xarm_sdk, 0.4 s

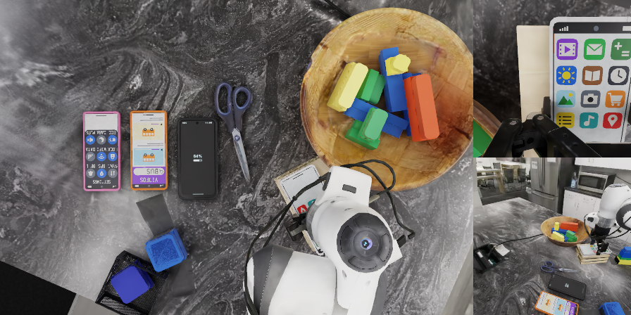R 432 24 74, 0 -1 -100, -67 74 -1, 76. Camera 499 204 972, -1 -1 -100, 25 -97 0
arm.set_servo_cartesian([431.8, 23.9, 74.1, -179.7, -0.4, -138.1])
arm.set_gripper_position(735)

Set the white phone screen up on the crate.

arm.set_servo_cartesian([431.5, 24.8, 65.9, -179.7, -0.6, -138.0])
arm.set_gripper_position(346)
